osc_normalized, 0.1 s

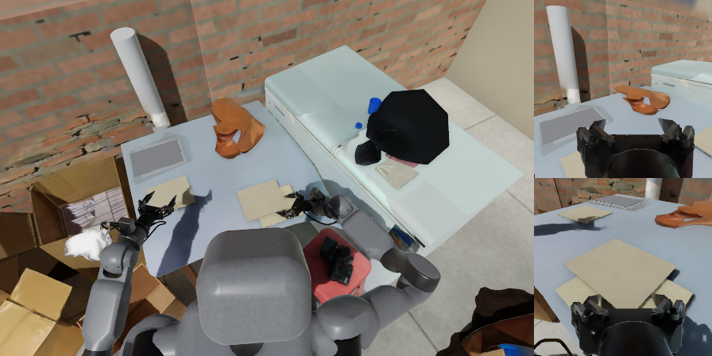R 572 -135 19, 41 72 -56, 87 -50 0, 88. L 536 313 218, 92 -28 -26, -28 -96 2, 88. Camera -93 -50 1184, 57 -2 -82, -6 -100 -2

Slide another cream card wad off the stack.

[0.053, 0.112, -0.001, 0.000, 0.000, 0.000, -1.00, 0.000, 0.000, 0.000, 0.000, 0.000, 0.000, -1.00]
